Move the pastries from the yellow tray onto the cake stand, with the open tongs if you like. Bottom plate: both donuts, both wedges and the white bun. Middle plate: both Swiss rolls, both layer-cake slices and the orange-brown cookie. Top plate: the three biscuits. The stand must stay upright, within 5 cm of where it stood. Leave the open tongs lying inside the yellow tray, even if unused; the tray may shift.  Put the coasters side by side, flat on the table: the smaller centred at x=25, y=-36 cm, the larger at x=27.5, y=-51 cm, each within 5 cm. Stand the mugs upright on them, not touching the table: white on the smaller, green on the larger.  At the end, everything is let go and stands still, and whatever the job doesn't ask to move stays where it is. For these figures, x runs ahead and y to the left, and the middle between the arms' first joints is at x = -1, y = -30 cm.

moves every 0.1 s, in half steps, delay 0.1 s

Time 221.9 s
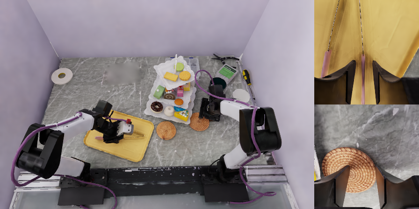C557 R569730376497591541598510483050 L461729342554584501503499400032

R495522482489504491500
R497524480489504491500
R506524478489506491500
R512522477489506491500
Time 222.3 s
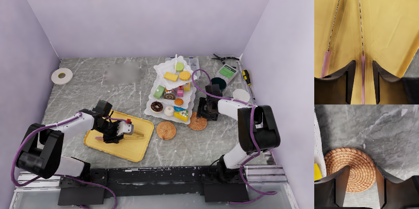C557 R566730377497591541598511483050 L461729342554584501503499400032

R516522477489506491500
R516522477489504491500
R500500500500500500500
hold
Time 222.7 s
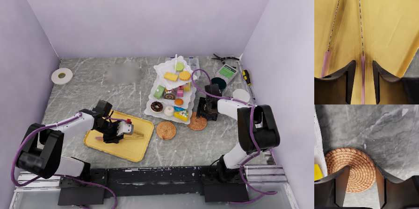C557 R566730377498591541598510482050 L461729342554584501503499400032

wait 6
R499456510506500500500 L501458510506500498500
R497410520510500501500 L502414522512500497500
R523382542508490499500 L486366525512496497500
R552370564508478497500 L466336524512494497500
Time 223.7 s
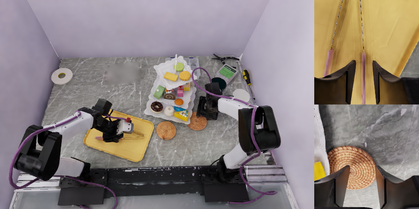C557 R566726378497591542598511483050 L461723343555584503503501400032

R588396581503470490489 L417362516500482498521
R616428583495464484489 L379400505486476497521
R618452585491464481489 L357428504480472495523
R610456588491464483500 L357432506482474493509
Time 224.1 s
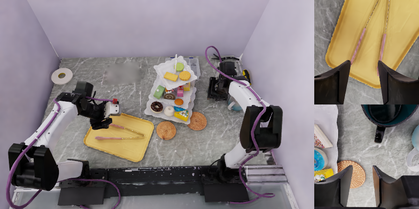C557 R578707395496588548599509491039 L448701353555581517518508402053

R604448588495470486500 L375426511489480489506
R602442589497476486500 L387422514495484488500
R585466574497482490500 L415438506495488488500
R570494557493486491500 L436454501493490487500
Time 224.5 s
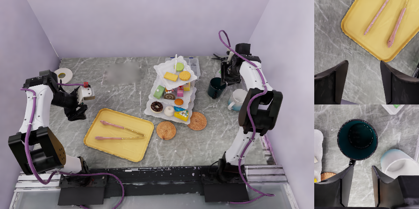C557 R593698412498588548600502502037 L424690359554580525536504407060

R540534525490488495500 L475474490493498489500
R520556507488492497500 L495484488495502492500
R506544496492494499500 L509492485496504494500
R506528496496496500500 L511492489498502496500
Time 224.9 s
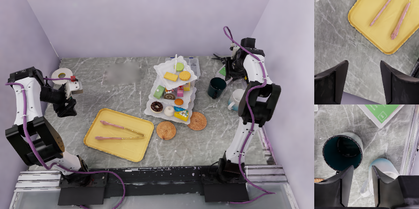C557 R599701418498589545600500505037 L417687360556579525540501408060

R506518498 L509492493
R506514500 L507492492
R506514500 L506494494
R506512500 L504494496
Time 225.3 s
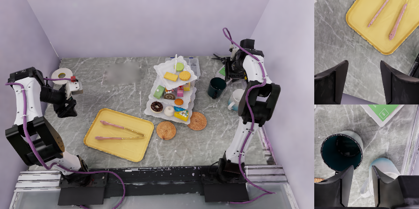C557 R599703418498590544600500505037 L418686359557579524539500408060

R506510500 L502494498
R506506502 L500494498
R506504502 L500496500
R506502502 L498496500
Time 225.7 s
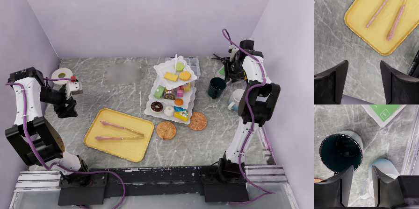C557 R599704418497590544600500507037 L419686358558578524539499408060

R504502500
hold
hold
hold
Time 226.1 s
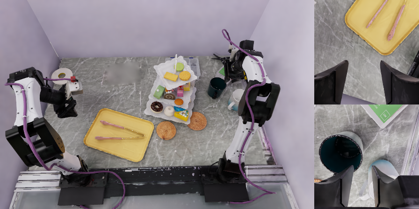C557 R599704418497590544600499507037 L419686358557578524539500408060

hold
R498520500500508500500
R496542502500518500500
R496558506500518500500
R501558512502518498500
R502544522504512496500
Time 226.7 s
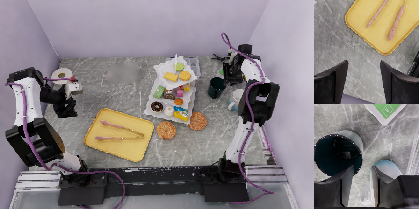C557 R599711417497591542600501503037 L419686358557578524539500408060

R502534522504510496500
R501516518504508496500
R499506512504506496500
R498500506502506496500
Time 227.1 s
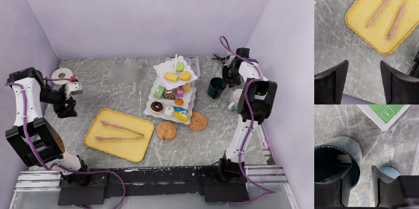C557 R600716419499590544600501500037 L419686358557578524539500408060

R496498504502504496500
R496498504
R496498502
R496498502
